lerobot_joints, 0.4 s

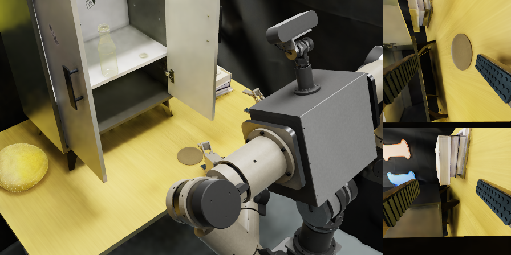R joints 110 -106 49 87 -83 -44 -19, 563 -233 120, 98 -2 -17, -17 0 -98, 76. L joints -75 -112 158 -108 78 45 56, 483 73 72, 85 -35 -39, -36 14 -92, 76. Base. Camera -405 920 1248, 57 -51 -65, -67 -74 0
{"right_j1.pos": 110.0, "right_j2.pos": -106.2, "right_j3.pos": 48.6, "right_j4.pos": 87.3, "right_j5.pos": -83.4, "right_j6.pos": -44.2, "right_j7.pos": -19.1, "right_grip.pos": 100, "left_j1.pos": -74.5, "left_j2.pos": -112.3, "left_j3.pos": 157.6, "left_j4.pos": -108.0, "left_j5.pos": 77.6, "left_j6.pos": 44.8, "left_j7.pos": 55.9, "left_grip.pos": 100, "forward.pos": 0.0, "left.pos": 0.0, "turn_left.pos": 0.0}

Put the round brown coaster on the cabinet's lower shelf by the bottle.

{"right_j1.pos": 110.0, "right_j2.pos": -106.2, "right_j3.pos": 48.6, "right_j4.pos": 87.3, "right_j5.pos": -83.5, "right_j6.pos": -44.2, "right_j7.pos": -19.1, "right_grip.pos": 100, "left_j1.pos": -74.5, "left_j2.pos": -112.3, "left_j3.pos": 157.6, "left_j4.pos": -108.0, "left_j5.pos": 77.6, "left_j6.pos": 44.8, "left_j7.pos": 55.8, "left_grip.pos": 100, "forward.pos": 19.5, "left.pos": -5.4, "turn_left.pos": 0.2}
